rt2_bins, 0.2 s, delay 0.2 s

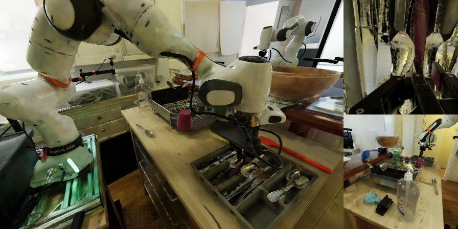R 572 -427 51, 14 1 -99, -7 100 0, 17. Camera 181 -646 425, 42 80 -44, 87 -49 -6

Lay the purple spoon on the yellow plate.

0 128 128 128 128 128 128 204
